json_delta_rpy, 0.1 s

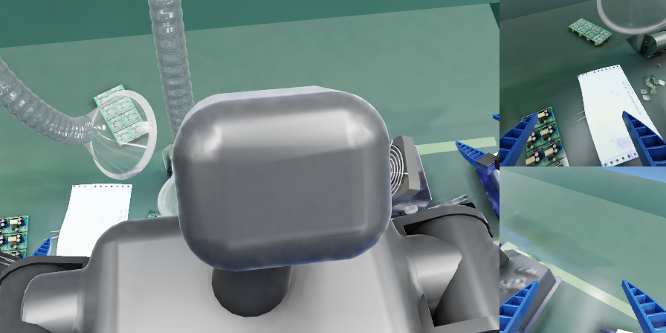R 347 -510 176, 73 40 -56, 48 -88 0, 102. L 245 413 143, 75 -31 -58, -38 -92 0, 102. Camera -100 12 1124, 41 -5 -91, -11 -99 0

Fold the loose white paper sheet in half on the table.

{"left": {"position": {"x": 17.1, "y": -3.5, "z": -28.2}, "rotation": {"roll": 0.5, "pitch": 1.1, "yaw": 3.0}}}
